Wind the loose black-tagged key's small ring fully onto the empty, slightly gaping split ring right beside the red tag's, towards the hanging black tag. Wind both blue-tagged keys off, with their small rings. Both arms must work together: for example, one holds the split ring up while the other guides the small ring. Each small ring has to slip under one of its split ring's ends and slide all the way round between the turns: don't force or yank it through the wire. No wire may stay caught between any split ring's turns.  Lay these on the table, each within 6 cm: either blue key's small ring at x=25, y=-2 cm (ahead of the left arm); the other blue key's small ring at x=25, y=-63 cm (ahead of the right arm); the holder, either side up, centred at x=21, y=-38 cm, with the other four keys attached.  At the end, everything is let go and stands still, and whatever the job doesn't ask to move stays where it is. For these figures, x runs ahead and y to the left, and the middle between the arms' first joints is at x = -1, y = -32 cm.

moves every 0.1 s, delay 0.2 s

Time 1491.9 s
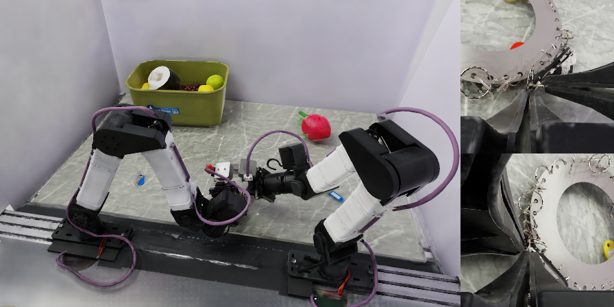C538 R506661417417545532508453588001 L507664417533521592590463476003

R499496503505498499500 L501494503
R500497503505498499499 L502495503
R500498503504499499499 L502496502
R500499502503499499499 L502497502
L503498501
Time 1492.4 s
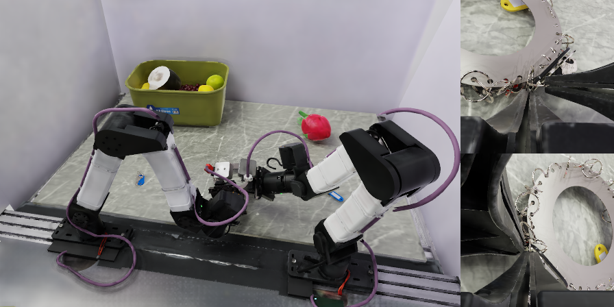C538 R506660417416544532507450586001 L506663418531518593591465476003

L503499501
L503499500
L503499500
L503499500
L503499500
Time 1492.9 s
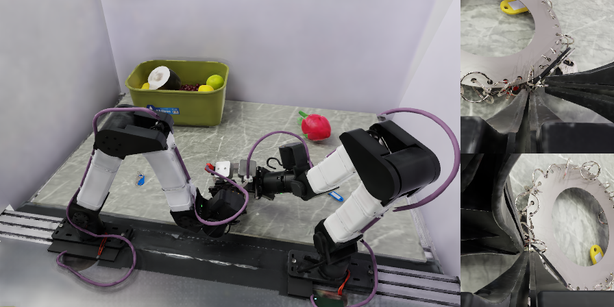C538 R506659418416543532506448585001 L506662418531517593591466476003

L502500499
L502500499
L502500499
L502500499
L502500499
R500500499 L501500499
hold
L500499499499500499514
L500500499499500499505
hold
R499499498
R498499497 L500498500
R498499497 L499498500
